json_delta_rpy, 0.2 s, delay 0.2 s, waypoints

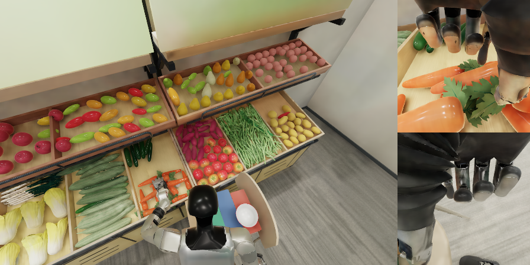R -48 -278 147, 27 54 -80, -2 83 56, 72, tips -17 -65 142, -16 -158 135, 5 -90 98, 16 -92 90, 31 -99 81. L 343 274 336, 13 4 -99, 88 46 13, 48, tips -19 77 139, -18 139 134, -3 95 93, 11 100 86, 25 101 78. Camera -73 7 1411, 63 1 -78, -3 -100 -3

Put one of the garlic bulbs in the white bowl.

{"right": {"position": {"x": 0.0, "y": -0.1, "z": 0.0}}, "left": {"position": {"x": -48.4, "y": -14.3, "z": -27.2}, "rotation": {"roll": 1.9, "pitch": -0.8, "yaw": 3.4}, "grip": 0.76, "thumb": {"thumb_x": -0.6, "thumb_y": -1.3, "thumb_z": 0.2}, "index": {"index_x": 0.0, "index_y": -0.1, "index_z": 0.0}}}
